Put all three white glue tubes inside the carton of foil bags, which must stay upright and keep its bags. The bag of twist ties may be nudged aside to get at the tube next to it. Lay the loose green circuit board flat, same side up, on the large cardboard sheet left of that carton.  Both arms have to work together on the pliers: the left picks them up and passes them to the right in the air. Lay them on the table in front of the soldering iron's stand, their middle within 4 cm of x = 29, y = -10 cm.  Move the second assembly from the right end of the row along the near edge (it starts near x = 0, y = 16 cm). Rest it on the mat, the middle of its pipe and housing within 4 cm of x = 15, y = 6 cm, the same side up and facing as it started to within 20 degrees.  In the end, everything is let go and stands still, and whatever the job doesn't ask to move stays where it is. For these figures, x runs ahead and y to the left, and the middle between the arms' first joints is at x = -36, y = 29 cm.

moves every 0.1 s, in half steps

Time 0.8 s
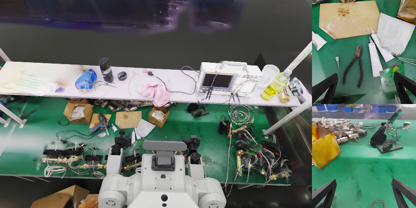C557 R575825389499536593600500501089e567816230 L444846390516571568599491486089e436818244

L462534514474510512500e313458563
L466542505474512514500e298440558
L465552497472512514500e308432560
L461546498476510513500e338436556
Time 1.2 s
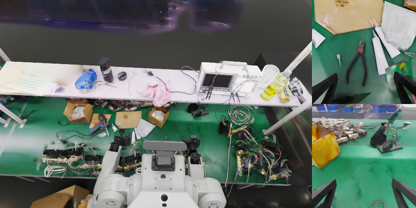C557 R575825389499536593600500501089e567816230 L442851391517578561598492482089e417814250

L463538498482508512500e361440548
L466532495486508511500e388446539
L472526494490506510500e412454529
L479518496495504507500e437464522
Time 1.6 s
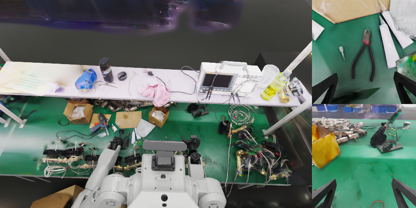C557 R575825389499536593600500501089e567816230 L438858389514583553598496479089e401807256

L486508501499502504500
L490504502
L500508500498502500500e463476516
L502506500e451468521
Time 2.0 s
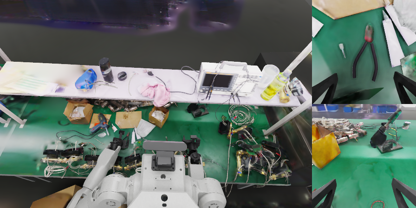C557 R575825389499536593600500501089e567816230 L439861387515585551598496478089e396804257

L495496503
L480484512505500505500
L494486511
L501494504
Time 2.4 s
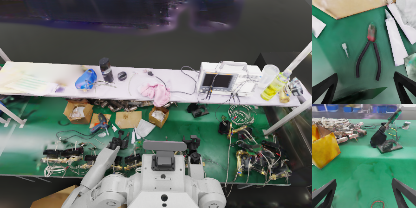C557 R575825389499536593600500501089e567816230 L436860388513584552598499478089e391800260

L502496502
L502496502
L500496502
hold
L506510507500508500494
L513524512500516502494
L510536516501518504500e458470550
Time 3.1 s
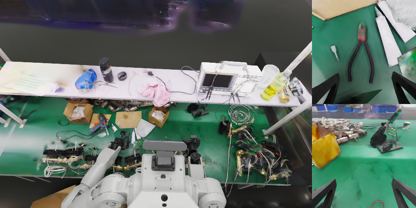C557 R575825389499536593600500501089e567816230 L441864389518584551596498471083e389799262

L500536520501516506500e458470554
L492534520501510504500
L487530523
L496524511
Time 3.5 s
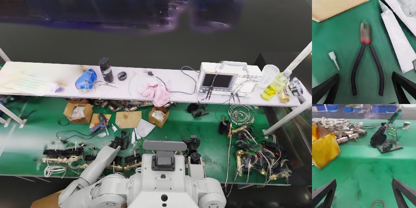C557 R575825389499536593600500501089e568816230 L439871392518584551594501465083e384796269

Re512500499 L506520499e492494512
Re514500499 L504512499e486488513
L500506500
L493504504500500500460
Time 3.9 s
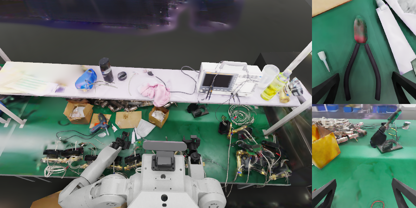C557 R575825389499536593600500501089e568816230 L441873392519584551594500465076e384796271

L496504501500500502460
L498502500500500500460
L499502496498500500460e486486511
R492500502498490498500 L500472498498500500460e475476509
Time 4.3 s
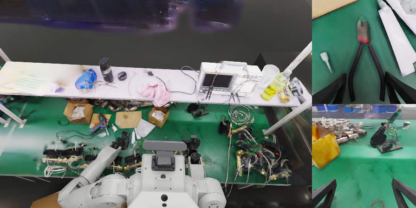C557 R574825389499536593600500501089e570816230 L440873392519584551594500465061e383794272

R482500504494480499500 L500440498498502500460
R486500503495482497500 L498442502
R483496508495476497500 L516450507502512502490
R469502507491466496500 L537456502500522500490e467462538
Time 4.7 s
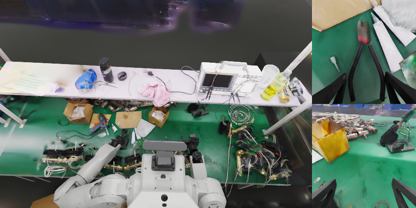C557 R570826389483541590598500518089e579816232 L443863392521585549592500461061e379790274

R467504509490462494500 L556472502500534500490e469462556
R472504512492462493500 L558470524504538499490
R470512513492460493461 L551474538507538503490
R470514513492460491461 L558482530504538501490
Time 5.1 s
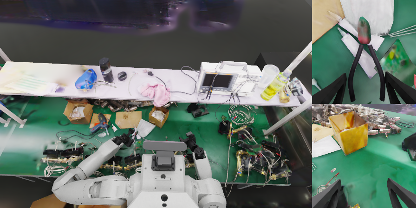C557 R562827390460547579589499545064e597815240 L456860392534585541577499436061e375786285

R472516512492462490476 L562478523502538502490
R472516514492462491500 L560472522502536502490
R470518515492462491500 L559464528504534499490
R473520516494462491500 L560460530506532499490
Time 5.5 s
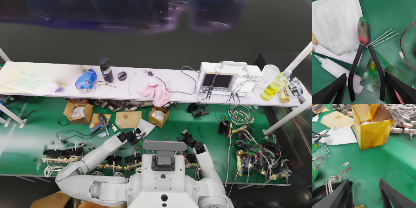C557 R553832391442554562573500568049e612813253 L468857393544585529557499418061e377785297

R471516518496462491500 L561458528506532499490e509484568
R472514520496462491500 L562458521504534499490e511484569
R470504523498462490500 L562454519502536500490e515484570
R470496523498462490500 L563448527504536499490
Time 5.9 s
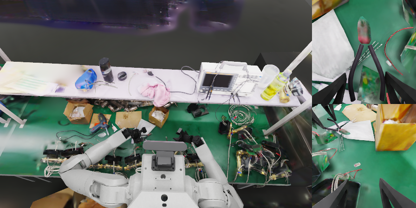C557 R545836392430559540550500586049e621810269 L480852394549585518537498407061e379783308

R466486524498462490500 L568444530506534499490
R469480525500466490500 L568446528506534499490
R480480523501478494500 L543464519503520497490
R482476520501480496500 L536470517502516498490
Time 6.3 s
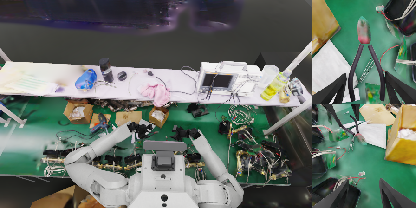C557 R538832395426563524531499595049e625807285 L491843398553584509517499402061e384781320

R479476515501478496500 L537474508500520500490
R473482510499478494500 L537474510502522502490
R483478516501486496500 L537468519503516497490
R478466519501482496500 L546462515503520497490
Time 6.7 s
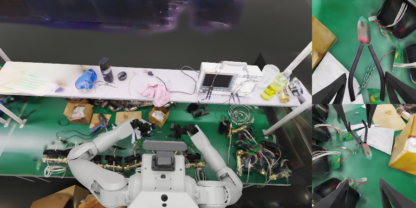C557 R533830396426566513517500599049e625805294 L497839399554584502504499400061e387780326

R467462515499474496500 L552460511502526500490
R475470516502484498500 L537472510502518500490
R494478520 L521480512503506497490
R502494508 L504494507
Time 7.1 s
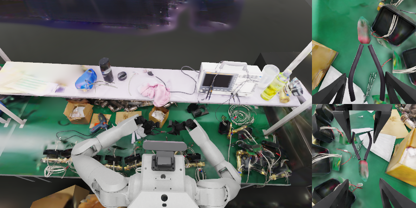C557 R530824399426567507508499600049e624803302 L504834400554584497493500400061e391779333

R499506494 L494502501
R499506496 L496502501
hold
hold
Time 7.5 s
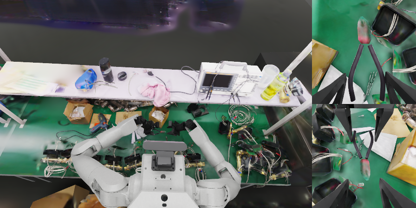C557 R530825398426567507508499600049e624803302 L504835400554584497494500400061e391779333

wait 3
R486514503500496500500
R473528506
R477522505
R475512506500496502500
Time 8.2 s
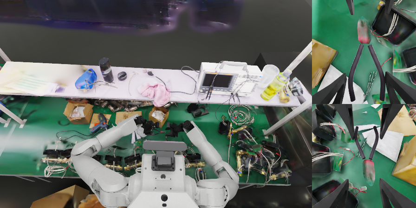C557 R526831397426567503505501600049e622805302 L504835400554584497494500400061e391779333

R477510509
R480514511
R480510504500498502500
R484508501
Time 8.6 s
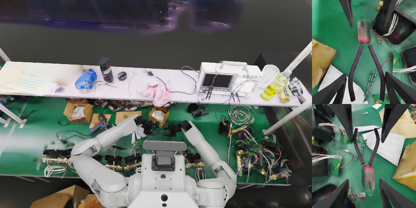C557 R523834398426567502504501600049e619806304 L504835400554584497494500400061e391779333

R489506504
R487506505
R485506505
R484506503
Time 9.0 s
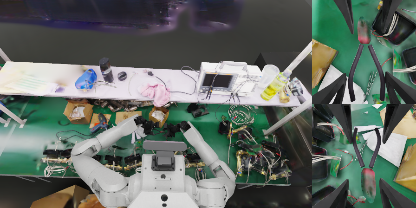C557 R521836398426567502504501600049e617807304 L504835400554584497494500400061e391779333

R489504504
R493500504502500500460
R497498505502500500460
R497496505500500500465
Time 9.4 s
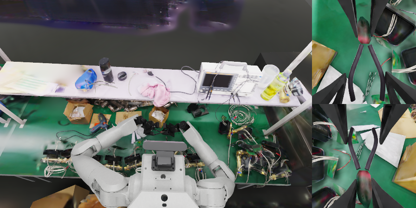C557 R521836399426568504504499600023e617807305 L504835399554584496493499400061e391779333

R496498499498498500478
R496496499500498502478
R496496499500500502478
R498498498
hold
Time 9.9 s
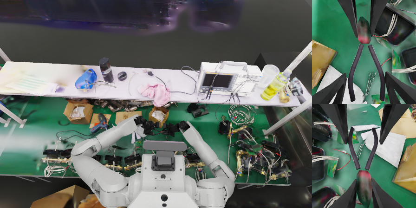C557 R521836400426568503504500600023e617807305 L504835399554584496493500400061e391779333

L500502500500500500528
L500502500500500500528
L500500500500500500525
L499500496498500500507
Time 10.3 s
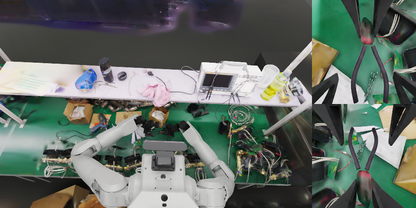C557 R520836399426567503504500600023e617807305 L504835400554584497494501400087e391779333

R527502500
R551502501
R569504506500504498490
R578514510499508496490
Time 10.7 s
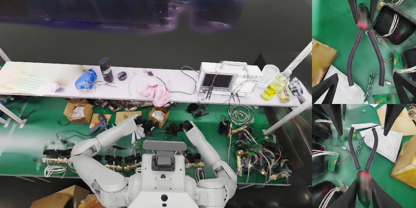C557 R528835400426567504505500600023e620805303 L504835400554584497494500400087e391779333

R575520515500510498490
R573526517500512500490
R567526516500512498490
R567526516500512498490
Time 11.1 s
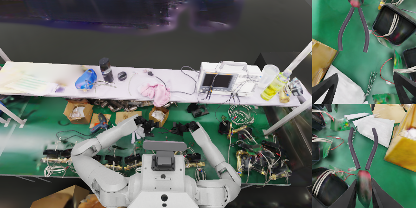C557 R541839404426567509513500599023e625804299 L504835400554584497494500400087e391779332

R570524520500512500490
R566520521500512500490
R565524519500514498490 L486504503500492500500
R565522517500512498490 L473508506498482500500
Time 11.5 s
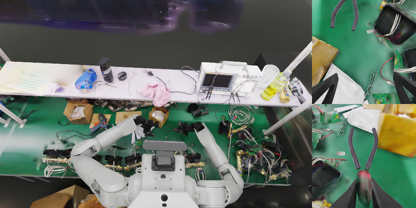C557 R553843408427567516521500598023e627803296 L502834401554584499498500400087e390779331

R567522516500512498490 L457516507498472500500
R567522518500512500490 L450522505498468500500
R569522518500512500490 L449524501496468499500
R571524515500512498490 L449526501496468499500
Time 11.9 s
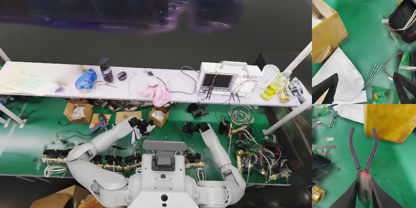C557 R565847411428566521529500596023e629802294 L493837404554584511521500402087e385781323

R569522516500512498490 L447524503498466500500
R569520518500512498490 L449524501498466500500
R569520518500512498490 L451524498496468499469e479502460
R569520518500512500490 L453526498496468499469e481500461
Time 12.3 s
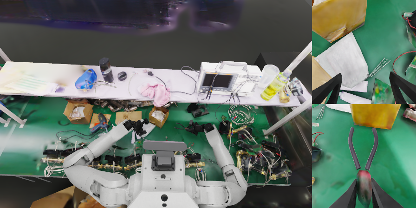C557 R577851415430567527536500593023e631801293 L482840407550583524545499411066e382783314

R569520518500512500490 L447524501496468499481
R571520517500514498490 L448518507500468498500
R569518518500514498490 L451526500498468498500
R569518518500512500490 L454528496496468499500
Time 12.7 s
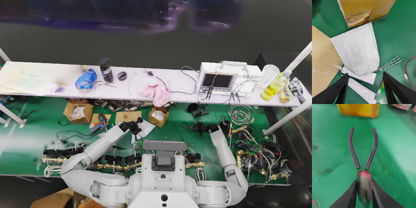C557 R590855418433567532544501590023e631800293 L471842410543583536565499424054e380784307

R568518520502512500490 L456528495496468499500e491504469
R570520522500514498490 L455524500498468498500e490500473
R568516522500516498490 L454520504498468498500
R565512527502516500490 L447516511500466498500
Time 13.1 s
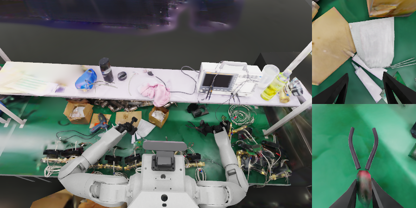C557 R603860421437568538553501585023e632800294 L459845413533583545582498442054e379786301

R564510531502516500490 L457522501497468497500e497506476
R562512532502518500490 L461528498497468497500e496502480
R553524529502516500490 L456524503500468498500
R544534523500514502490 L449522509500466500500
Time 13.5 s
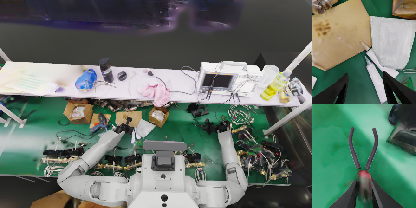C557 R615864426442568545562500579023e630800297 L449848414523583551593497463054e378787296

R526542515500508502490 L449522509500466498500
R512546510 L460524505499466494500e502506489
R504530507 L462526502499466496500e501502494
R499512506 L454522506500468498500
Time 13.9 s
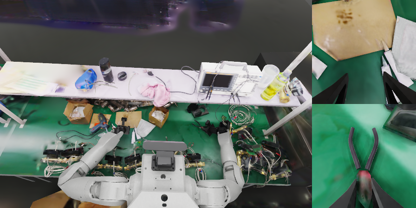C557 R618872427443568546564501577023e627801301 L440853415512583555599495487054e380789293

R499498504502500500519 L444514516502466500500
R503496505502502498519 L448516513500464500500
R505498503502502498516 L460524505499466496500
R504498501 L466528503499468494500
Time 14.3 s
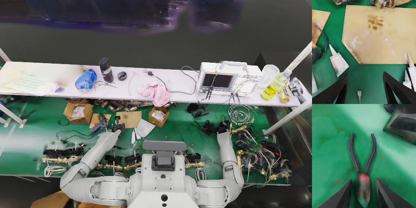C557 R617871428443567547564500577040e627801300 L428854419497582557599495512054e382792292

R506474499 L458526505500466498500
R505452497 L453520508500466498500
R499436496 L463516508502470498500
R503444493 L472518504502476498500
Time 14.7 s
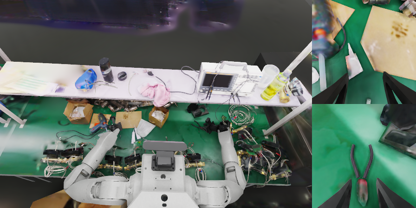C557 R617861429443566549565499576040e630800298 L418857421485582556594495533054e386797291

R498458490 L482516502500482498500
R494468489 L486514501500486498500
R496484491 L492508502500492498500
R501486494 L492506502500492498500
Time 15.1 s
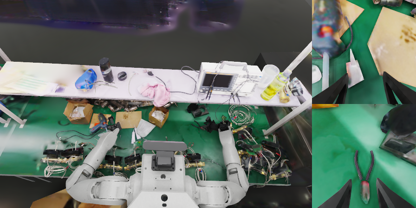C557 R615855428443566549564499577040e632799295 L415859421481582554591494541054e389799291

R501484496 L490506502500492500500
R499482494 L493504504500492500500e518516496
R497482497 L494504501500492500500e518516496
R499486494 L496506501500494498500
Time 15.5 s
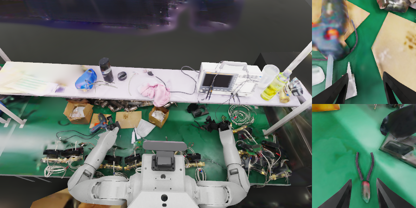C557 R614852428443567549564499576040e633798295 L413858423478582554589494545054e391800291

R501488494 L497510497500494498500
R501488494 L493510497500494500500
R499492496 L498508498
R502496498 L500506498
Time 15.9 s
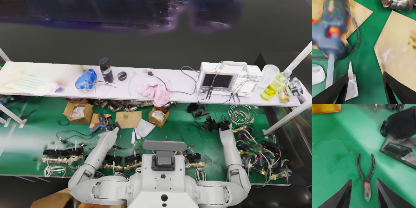C557 R614850427443567548564499576040e634798294 L412859422477582553588494547054e391801291

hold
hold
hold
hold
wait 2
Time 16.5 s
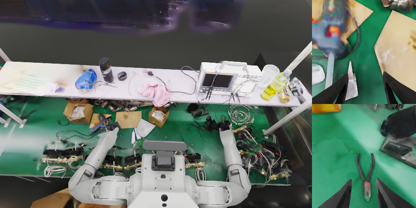C557 R614850427444567548565499576040e634798294 L412860422477582553588494548054e391801290

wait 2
L496502480497504503496
L494502464493508506500
L495506458493510508500
L491502475495506505500
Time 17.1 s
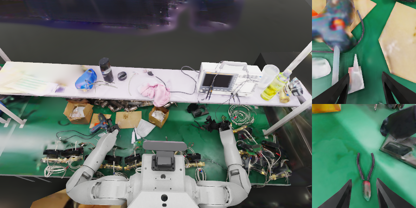C557 R614850427444567548565499576040e634798293 L411861417477583551589497545051e389799287

L494500481497506505500
L498500480497506505500
L502500479497506503500e496500482
L497504478495506503500e498500482
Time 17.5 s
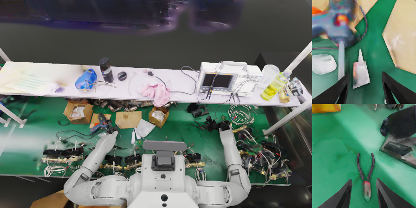C557 R614850427444567548565499576040e634798293 L410861413476583550591501542051e387798285

L498504480497506503500
L502500483498506502500
L501500484497506505500
L495500487497504505500
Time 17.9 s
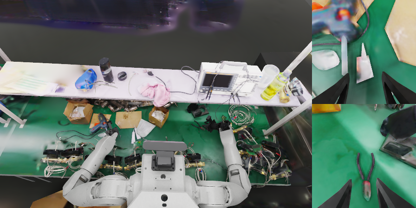C557 R614850427444567548565499576040e634798293 L410861410476584549592503540051e386798283

L497498495
hold
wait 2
L499514504502500500500
L496530511504498499500
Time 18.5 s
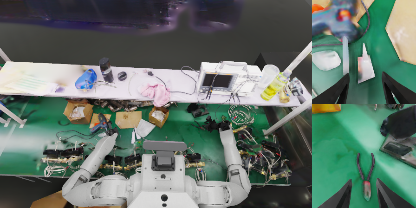C557 R614850427444567548565499576040e634798293 L409862410476583550592504539051e386798283

L497540513
L499542513502496500500
L503534514e529526504
L503532512e529524502
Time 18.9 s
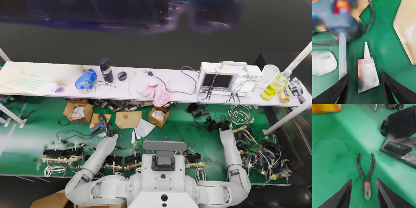C557 R614850427444567548565499576040e634798293 L409870411474583550592504540051e389800283

L500500500500500500500
L500500500500500500500
L512502497
L500504500
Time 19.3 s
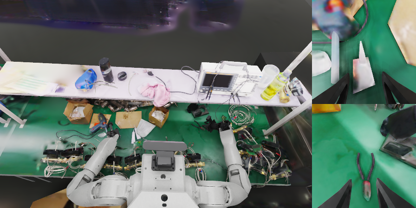C557 R614850427444567548565499576040e634798293 L410870412476582551592503539051e391801283

L496502499
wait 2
L500504490508498510500
L503506477518498519500
L509518476516502517500
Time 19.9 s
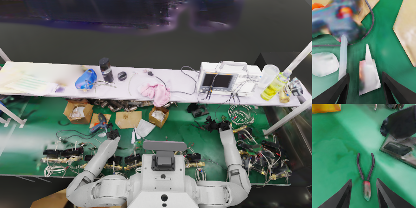C557 R614850427444567548565499576040e634798293 L409870410467575557591508541051e391802280

L513528483508502509500
L503518497e526520486
L500500500500500500500
L500500500
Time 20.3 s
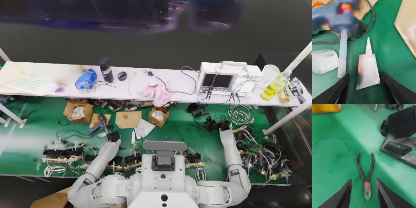C557 R614850427444567548565499576040e634798293 L409871409465573559591510541051e393803278

L507508494
hold
hold
Le491492506
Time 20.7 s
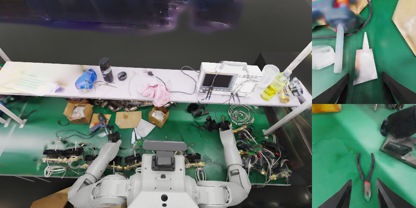C557 R614850427444567548565499576040e634798293 L410872408466574558591510540051e393803277

Le491492506
hold
hold
hold
hold
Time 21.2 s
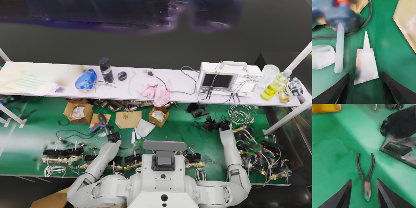C557 R614850427444567548565499576040e634798293 L409872408466574559591510540051e392803278

hold
hold
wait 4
L500500500503500497495
L498502502505500493495
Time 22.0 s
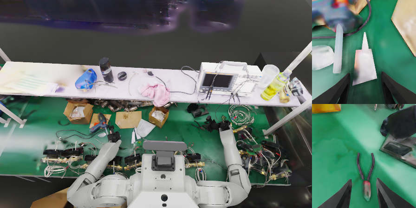C557 R614850427444567548565499576040e634798293 L410872408468574559591508540047e392803278

L497504503504500491494
L496506501504500491500
L494504499503500495460e513510485
L496504499502500498460e517514486
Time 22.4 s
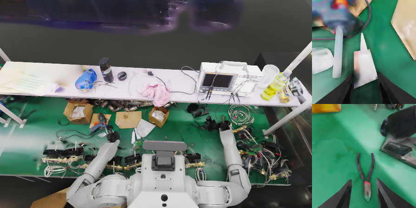C557 R614850427444567548565499576040e634798293 L408872410471573562592503540038e392802277

L499506496500498498462
L513510493499500496463
L522482499500506498463
L530452506500510500490
